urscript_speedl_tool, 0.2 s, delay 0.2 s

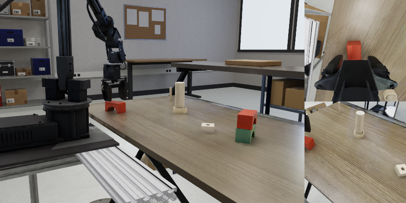R -111 138 818, 0 100 0, 64 0 77, 50. Camera 186, 0 19 98, 100 0 0

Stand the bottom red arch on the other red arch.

speedl(in_tool([0.003, 0.002, 0.027, -0.03, 0.02, -0.02]), a=5)
rq_move(48)
